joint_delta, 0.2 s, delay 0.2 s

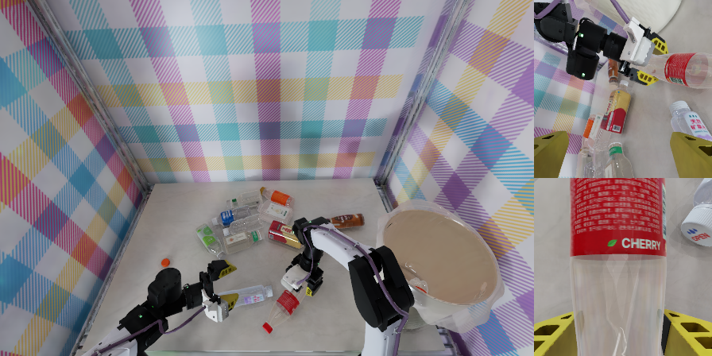R joints 24 109 76 -70 -20 -115, 246 -135 57, -33 23 -91, 67 74 -6, 55. L joints -34 50 23 9 31 66, 206 67 194, 39 -88 -27, -60 -2 -80, 79. Camera -63 -51 888, 70 2 -71, 0 -100 -3

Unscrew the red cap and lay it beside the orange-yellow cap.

R350476643375349543459 L449597520612454499501
